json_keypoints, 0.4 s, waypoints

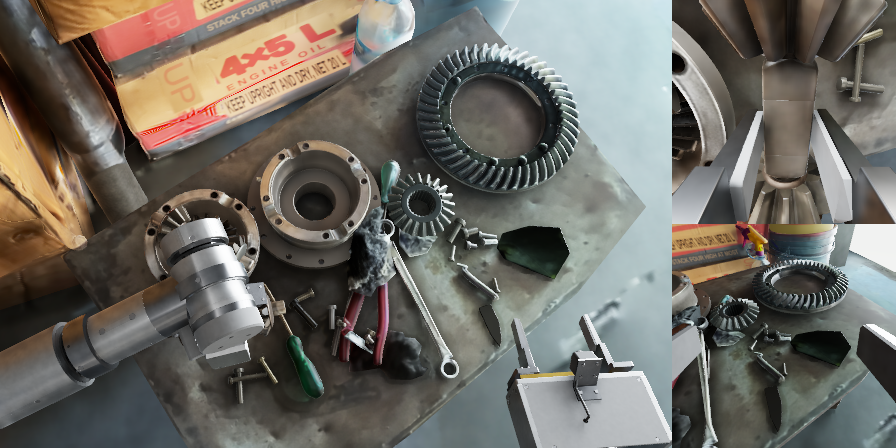R 366 -408 179, 93 1 -37, 0 -100 -3, 80. L 420 -7 108, -1 1 -100, -98 -18 1, 23. Camera 246 -88 938, 33 -8 -94, -7 -100 6
{"right": {"points": [254.8, -409.9, 223.5, 366.3, -358.1, 181.1, 366.5, -458.0, 177.6]}, "left": {"points": [420.7, -8.2, 228.0, 398.6, -10.4, 108.1, 440.6, -2.7, 107.9]}}

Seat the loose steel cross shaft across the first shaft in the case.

{"right": {"points": [254.0, -410.0, 223.1, 365.5, -358.2, 180.7, 365.7, -458.1, 177.2]}, "left": {"points": [437.5, -5.2, 300.1, 427.9, -7.8, 180.1, 446.8, -1.2, 180.1]}}
